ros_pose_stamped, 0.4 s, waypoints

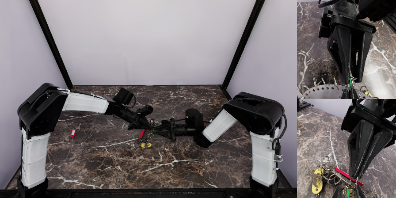R 270 -37 76, 13 97 -19, 92 -4 38, 19. L 282 -3 87, -21 -84 -50, -98 21 6, 2. Camera -171 2 656, 76 0 -65, -1 -100 0
right_pose: {position: {x: 0.2705, y: -0.0374, z: 0.0756}, orientation: {x: -0.468, y: -0.615, z: -0.550, w: 0.317}}
right_gripper: {position: 0.0190}
left_pose: {position: {x: 0.2822, y: -0.0032, z: 0.0871}, orientation: {x: 0.555, y: -0.664, z: 0.295, w: 0.404}}
left_gripper: {position: 0.0016}

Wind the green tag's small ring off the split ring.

right_pose: {position: {x: 0.2721, y: -0.0376, z: 0.0761}, orientation: {x: -0.463, y: -0.618, z: -0.561, w: 0.299}}
right_gripper: {position: 0.0340}
left_pose: {position: {x: 0.2814, y: -0.0061, z: 0.0938}, orientation: {x: 0.558, y: -0.663, z: 0.311, w: 0.390}}
left_gripper: {position: 0.0000}
